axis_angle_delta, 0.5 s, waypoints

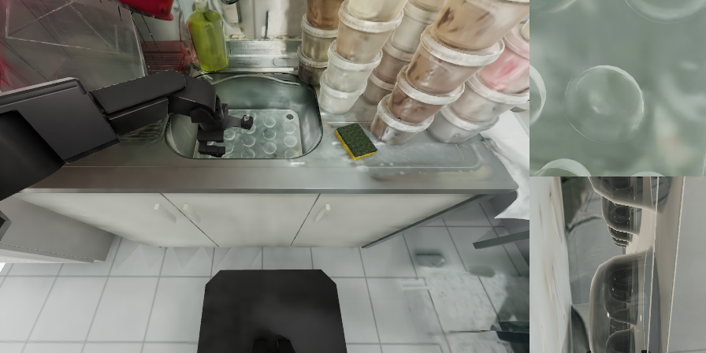R 444 -647 59, 100 1 9, -9 -2 100, 17. L 607 159 -61, 20 0 -98, -98 1 -20, 99. Base. Camera 219 25 398, 49 0 -87, -1 -100 0

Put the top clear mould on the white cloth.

right position: 1.5 -0.2 -3.7; rotation: -0.03 1.00 -0.02 7.7; gripper: 0.0
left position: 0.0 0.0 0.0; rotation: -0.41 0.33 0.85 0.1; gripper: 10.0
base: 0.0 0.0 0.0
